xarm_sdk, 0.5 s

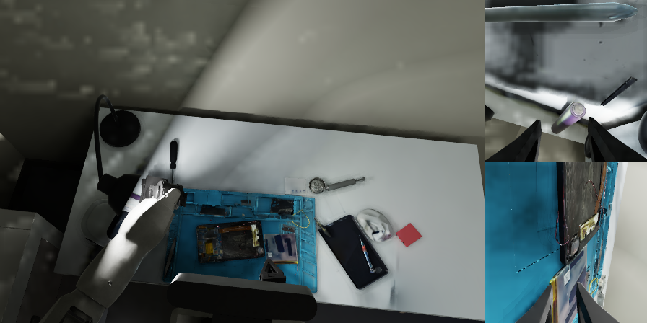R 355 -72 22, 86 17 -47, 47 7 88, 20. L 528 326 38, 24 51 -83, -96 3 -26, 40. Camera 70 -1 1326, 42 3 -91, 10 -99 2
right.set_servo_cartesian([355.5, -72.0, 21.6, 118.3, -1.0, 100.5])
right.set_gripper_position(190)
left.set_servo_cartesian([527.7, 325.8, 37.8, -162.3, 29.8, -82.9])
left.set_gripper_position(378)

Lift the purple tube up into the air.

right.set_servo_cartesian([329.1, -75.3, 47.6, 119.9, -2.1, 101.8])
right.set_gripper_position(197)
left.set_servo_cartesian([530.1, 344.9, 21.4, -162.8, 30.2, -83.2])
left.set_gripper_position(385)
